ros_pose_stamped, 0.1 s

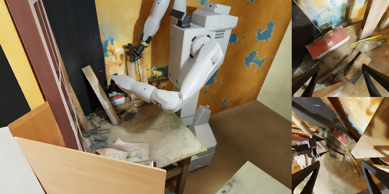R 402 -224 412, 59 -1 -80, -55 -74 -40, 90. L 570 -95 213, -13 -51 -85, -95 32 -4, 89. Camera 763 1096 981, -28 -78 -56, -94 34 0
right_pose: {position: {x: 0.4022, y: -0.2237, z: 0.4117}, orientation: {x: -0.885, y: 0.345, z: -0.292, w: 0.111}}
right_gripper: {position: 0.0895}
left_pose: {position: {x: 0.5697, y: -0.0946, z: 0.2134}, orientation: {x: 0.558, y: -0.783, z: 0.177, w: 0.212}}
left_gripper: {position: 0.0889}

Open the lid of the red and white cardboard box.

left_pose: {position: {x: 0.5737, y: -0.1234, z: 0.2070}, orientation: {x: 0.381, y: -0.904, z: 0.131, w: 0.144}}
left_gripper: {position: 0.0900}
